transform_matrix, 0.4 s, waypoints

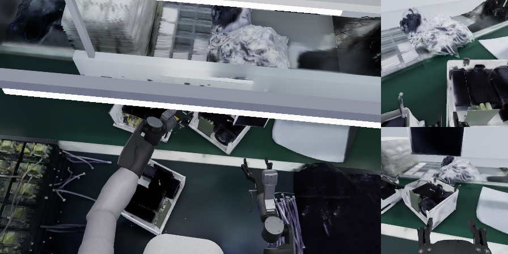R 468 -213 193, 96 16 -25, 16 -99 -1, 70. L 686 55 123, 66 -43 -62, -53 -85 1, 23. Camera 44 12 1291, 44 2 -90, 9 -100 2
right matrix: 0.249 0.159 0.955 0.468 0.031 -0.987 0.157 -0.213 0.968 -0.010 -0.250 0.193; gripper: 0.070
left matrix: 0.524 -0.535 0.663 0.686 -0.323 -0.845 -0.426 0.055 0.788 0.009 -0.615 0.123; gripper: 0.023

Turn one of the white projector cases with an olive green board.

left matrix: 0.525 -0.535 0.662 0.703 -0.324 -0.845 -0.426 0.043 0.787 0.009 -0.617 0.106; gripper: 0.022
